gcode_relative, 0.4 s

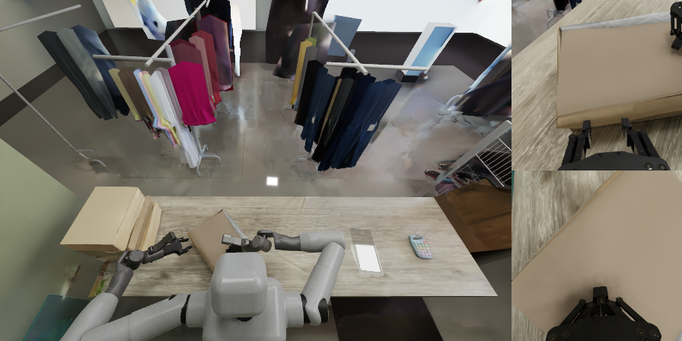R 270 113 122, 7 71 -70, 100 -10 0, 0. L 305 328 144, 47 -68 -55, -82 -58 1, 41. Camera -49 -28 1214, 63 -1 -78, 0 -100 1

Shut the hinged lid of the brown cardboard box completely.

T1 G91 G1 X0.0 Y0.1 Z-5.1
T2 G91 G1 X-0.4 Y1.3 Z2.4 A0.6 B0.6 C-0.3 S39.8
